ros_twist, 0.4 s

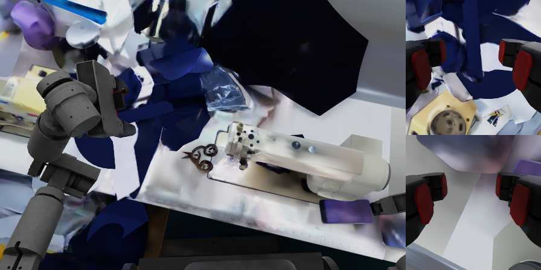R 237 -571 35, 9 -21 -97, -14 96 -22, 106. L 537 272 160, 33 -8 -94, -94 -10 -32, 106. Camera 69 55 1126, 37 -2 -93, -3 -100 1

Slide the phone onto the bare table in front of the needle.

right_twist: {linear: {x: -0.075, y: 0.062, z: 0.008}, angular: {x: -0.11, y: 0.11, z: -0.46}}
right_gripper: {position: 0.106}
left_twist: {linear: {x: 0.000, y: 0.000, z: 0.000}, angular: {x: 0.00, y: 0.00, z: 0.00}}
left_gripper: {position: 0.106}
